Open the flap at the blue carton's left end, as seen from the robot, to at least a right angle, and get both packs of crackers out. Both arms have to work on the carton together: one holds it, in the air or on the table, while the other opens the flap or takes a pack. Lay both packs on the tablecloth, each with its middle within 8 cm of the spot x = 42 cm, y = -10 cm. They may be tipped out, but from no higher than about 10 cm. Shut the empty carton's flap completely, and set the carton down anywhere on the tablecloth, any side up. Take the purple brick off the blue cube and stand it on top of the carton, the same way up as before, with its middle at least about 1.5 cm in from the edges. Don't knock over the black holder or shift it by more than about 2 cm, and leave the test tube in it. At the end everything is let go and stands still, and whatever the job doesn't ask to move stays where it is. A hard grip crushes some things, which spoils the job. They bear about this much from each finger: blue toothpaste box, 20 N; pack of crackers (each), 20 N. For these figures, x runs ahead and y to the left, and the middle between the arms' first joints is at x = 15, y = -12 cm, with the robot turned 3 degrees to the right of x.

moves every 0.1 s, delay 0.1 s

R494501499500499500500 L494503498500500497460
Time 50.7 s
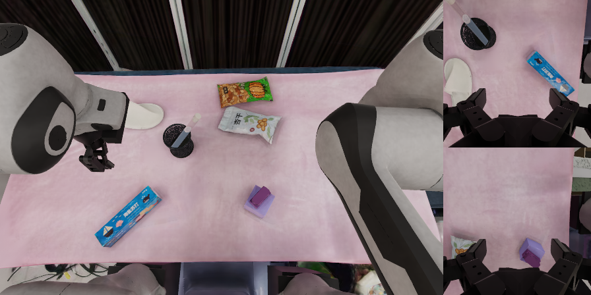C570 R557642288500600496493496400085e548555173 L429641297499600500496500400085e424556179

R488502498500497500500 L489505497500499495460
R472505495500494501500 L474512493501498487460
R461507493500492502500 L464517490501498482460
R446510491500489503500 L449524485501497476460
R438512490500487503500 L442526485501497473460
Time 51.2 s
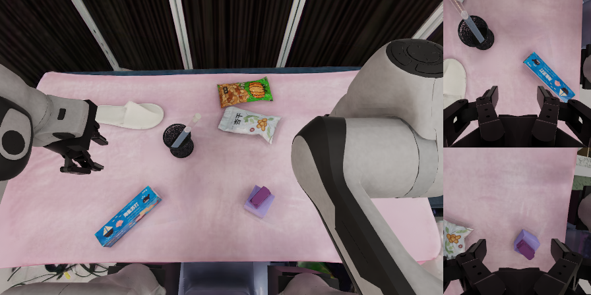C570 R545644286499600496504496400085e550556172 L417647293519598500500500400048e420556179

R433513489500486503500 L439528486501496471466
R433513489500487502500 L439528486501497471475
R433513490500487503500 L448522490501498476485
R432513490499487503500 L456517492500498480494
R433514491499487503500 L473510497500499487500
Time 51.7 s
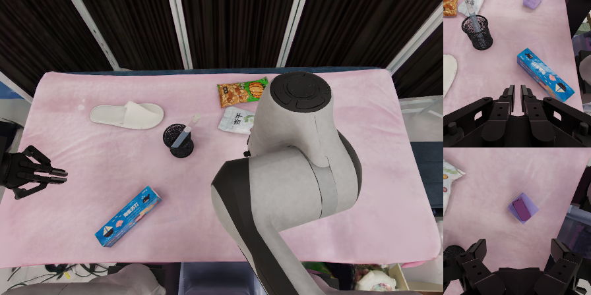C570 R510651280495600495530497405085e554554176 L388660285562578505507501400010e411551196

R433516491499487502500 L482507498500499491500
R434519492500488503500 L494502500500500496500
R434521493500489503500 L497501500
R437524495500490502500
R439526496499491502500
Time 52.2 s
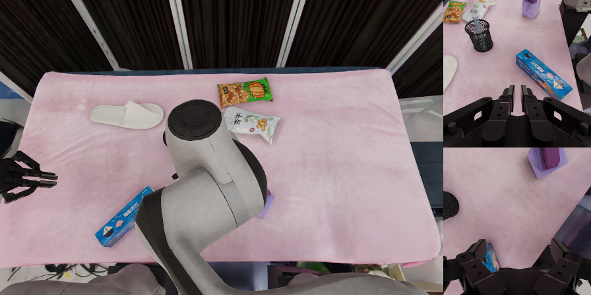C570 R476660275492599493552498414085e548549194 L381663284570571505508500400010e408550212

R442528498499492502500
R445529500500492501500
R446531500500493501500
R447533500500494501500
R449535501500495501500
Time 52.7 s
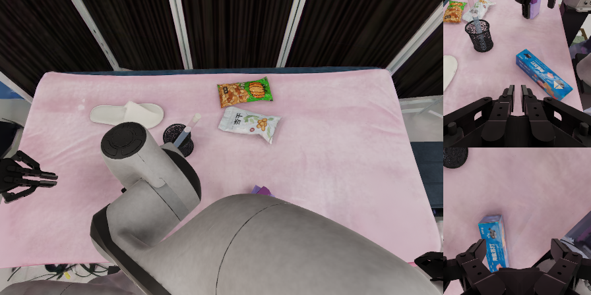C570 R446675273491599491564499423085e533551219 L381663284570571505508499400010e408550212

R449537502500495500500
R455532502500496500500
R462527503500497500500
R475516503
R484511501501499500500
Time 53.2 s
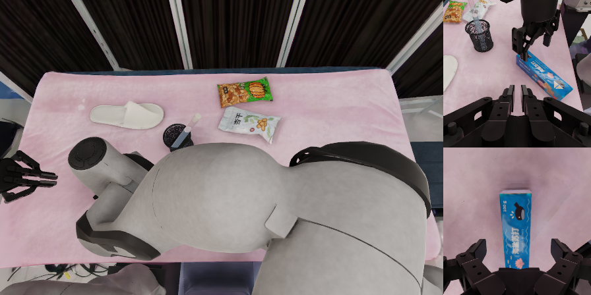C570 R424692273490599489570499429085e518561240 L381663284570571505508500400010e408550212

R494504502
R498502501
R500501501
hold
R499506497
R497511493
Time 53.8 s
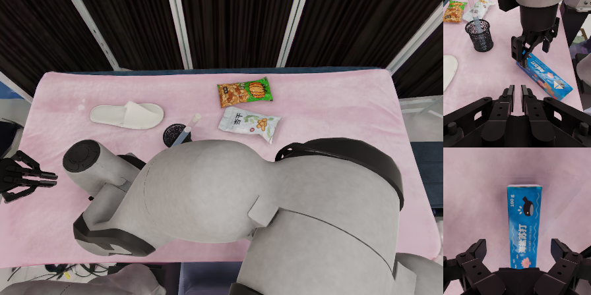C570 R421694273490599490570500429085e515565243 L381663284570571505508499400010e408550212

R494521488
R493528487
R494530490
R495527495
R497519500
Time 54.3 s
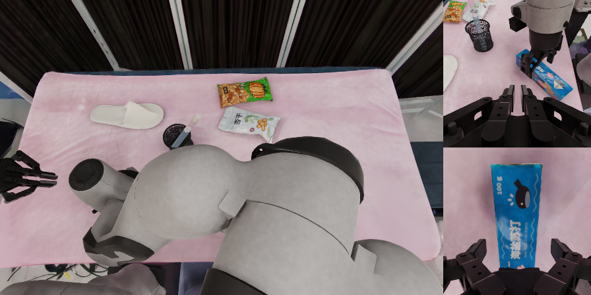C570 R419707267490599490571500429085e510569245 L381663284570571505508499400010e408550212

R497516500
R498508500
R499503500
hold
hold
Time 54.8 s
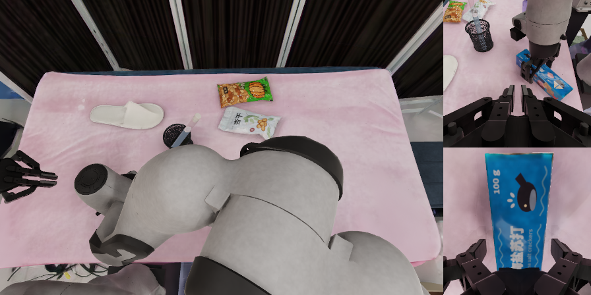C570 R418711267490599490570500429085e507572247 L381663284570571505508499400010e408550212

hold
hold
R500500500500500500461
R500500500500500500461
R500500500500500500464
R500500500500500500474
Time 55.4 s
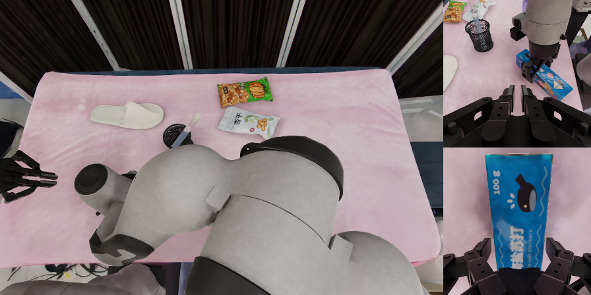C570 R418711267490599490570500429063e507572247 L381663284570571505508499400010e408550212

R500500500500500500483
R500500500500500500492
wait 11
R500504500
R500508500
R500507500
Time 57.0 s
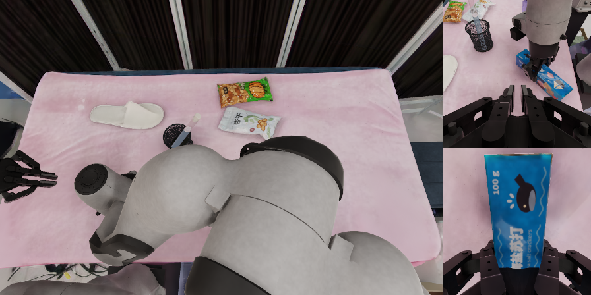C570 R418711267490599490570500429046e507572247 L381663284570571505508499400010e408550212

R500507500
R501500501
R502494502
R508484505499504502500
R512475506498508504500
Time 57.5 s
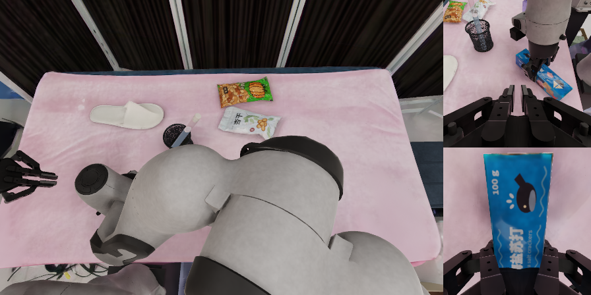C570 R418710268490599491570500428046e508572247 L381663284570571505508499400010e408550212

R519479505497514507500 L503505498
R521489502496518509500 L506511496
R525495503495523511500 L513528491500502501500
R527492504495526512500 L518540488500503501500
R526489505495526513500 L524553484499504501500
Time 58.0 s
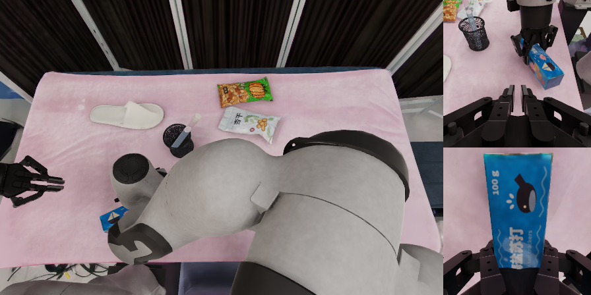C570 R430702272470595491536503407046e521564246 L386672280571571503505499400010e409550217

R525490503495524512500 L526557483500505501500
R520494503496519510500 L526551485500504501500
R516496503497515508500 L526542489500503501500
R509503500498509505500 L528527496
R508509500499504503500 L530519498
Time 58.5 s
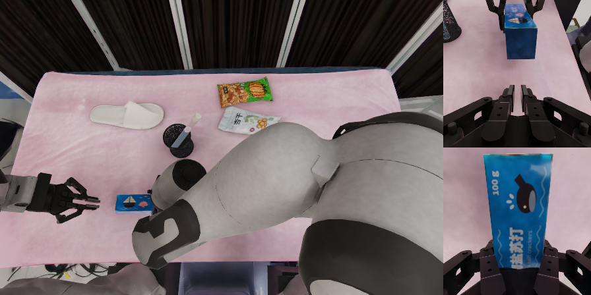C570 R440700273454589498504500400046e532563252 L400696273570571497498498400010e411551234

R505511500 L525510501
R504510502 L518506501
R502506501 L508502501
L503501500
hold
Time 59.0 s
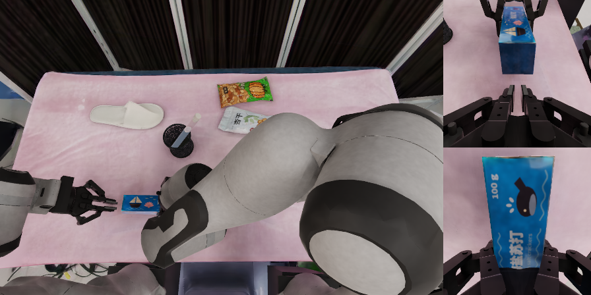C570 R442704273453588498503499400046e534566257 L408699273570571498498498400010e413551236

hold
hold
hold
hold
hold
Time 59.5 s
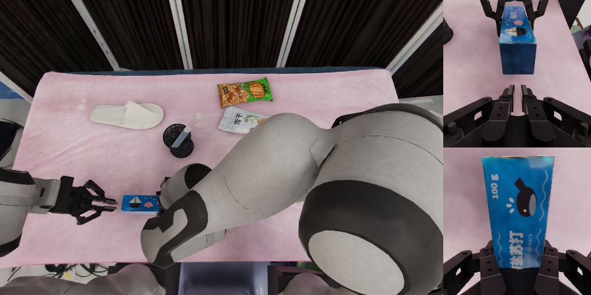C570 R442704273453588498503500400046e534566257 L408699273570572498499499400010e413552236

hold
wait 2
L503504499498500499500
L506509498497500498500
L508514498497500498500
L507514500498499498500
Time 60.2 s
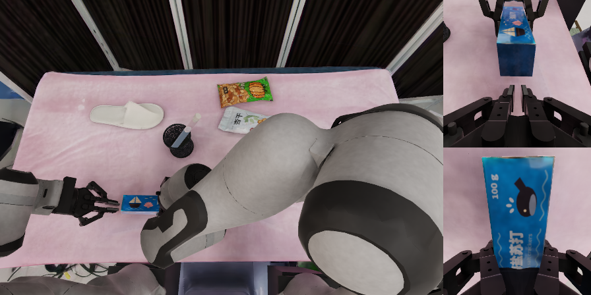C570 R442704273453588498503500400046e534566257 L409701272571571496499496400010e414552239

L514509501
L520506500
L517497501
L511488501
L500486502
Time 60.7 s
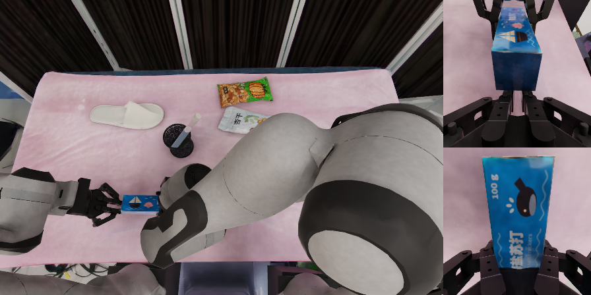C570 R442704274453588499503500400046e534566257 L416704272572570496500495400010e416554243

R501501499 L498489499
R502502498 L493493499
R502502498 L491491500
R502502498 L485487501
R502502498 L482486501
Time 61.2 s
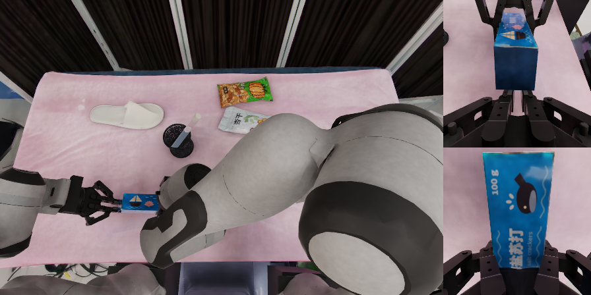C570 R441703274453588499503500400046e534566257 L413699272571570497500495400010e413551233

R502502498 L487477502
R502501499 L493470501
R502501499 L500465501
R501502498 L504466499
R501503498 L510475499498501498500
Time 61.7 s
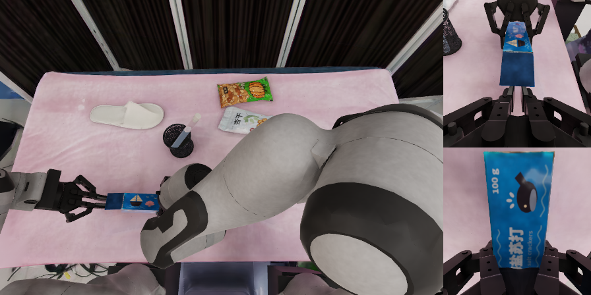C570 R442703274453588499503500400046e534566257 L407686273571570498501496400010e409549215

R501503498 L508483500
R501502499 L504493500
R501502499 L501497499
R501502499
R501501499
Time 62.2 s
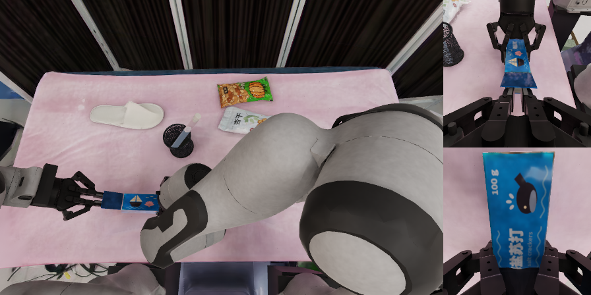C570 R442703274453588499503500400046e534566257 L410680274572569496500495400010e409550205

hold
hold
hold
hold
hold
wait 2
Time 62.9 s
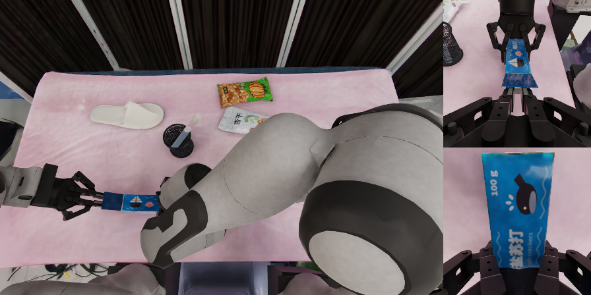C570 R442704273453588498503500400046e534565256 L409680273572569496500494400010e409550206

hold
R506498502502498498500 L494498500
R512496503503495496500 L488497500
R527488507505489490500 L471494500501500499500
R536482510507485486500 L459493499
R551476514509481481500 L451497498503500498500
R556476513510477479500 L455501497504501497500
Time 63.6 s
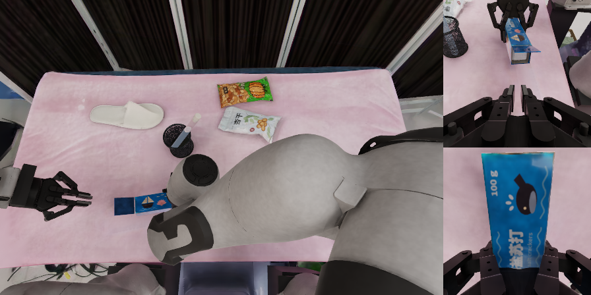C570 R458698277472596499526507404046e534556237 L393677273573569497500497400010e409550214

R559475514510476477500 L469504498503500498500
R559474517511477478500 L481502501502501499500
R557476516511477478500 L495499503
R556478515511477478500 L498499500
R540488509512484479500
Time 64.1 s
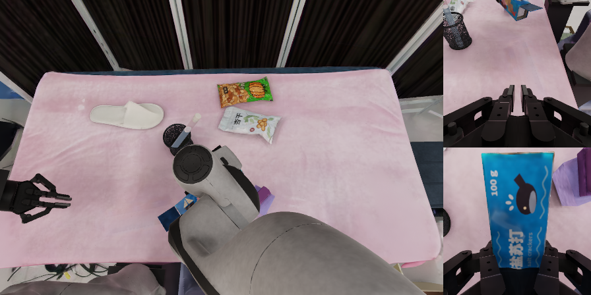C570 R486687284507599511565504424046e534549209 L384678272574567499499500400010e408550227

R525497505514489481500
R505510497516494483500
R497514497518498485500
R493512497514499489500
R494508500509500493500
